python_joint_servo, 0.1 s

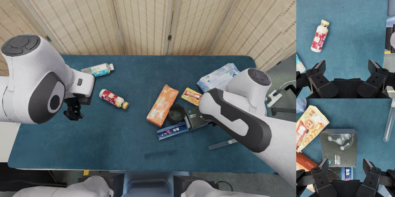R joints 6 -18 -13 -160 8 139 15, 355 -261 149, -4 16 -99, -95 -31 -1, 68. L joints -1 -41 0 -153 1 112 46, 329 246 304, 0 2 -100, -100 4 0, 85. Camera 124 -16 867, 39 3 -92, 4 -100 -2
right.servo_j([0.112, -0.313, -0.221, -2.796, 0.132, 2.426, 0.265])
right.gripper.move(0.068)
left.servo_j([-0.019, -0.718, -0.009, -2.674, 0.018, 1.956, 0.797])
left.gripper.move(0.085)

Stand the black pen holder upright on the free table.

right.servo_j([0.165, -0.226, -0.125, -2.748, 0.134, 2.488, 0.421])
